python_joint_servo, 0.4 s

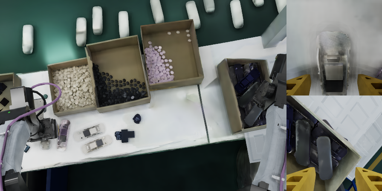R joints -28 97 87 -67 14 19, 295 -433 170, 7 -32 -95, -75 -64 16, 43. L joints 4 111 71 -50 0 4, 338 250 15, -1 0 -100, 0 -100 0, 50. Camera 149 -44 1107, 23 -4 -97, -15 -99 0
right.servo_j([-0.486, 1.695, 1.526, -1.177, 0.252, 0.330])
right.gripper.move(0.043)
left.servo_j([0.063, 1.937, 1.238, -0.878, -0.003, 0.062])
left.gripper.move(0.050)

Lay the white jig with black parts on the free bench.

left.servo_j([0.069, 1.870, 1.343, -1.052, -0.003, 0.068])
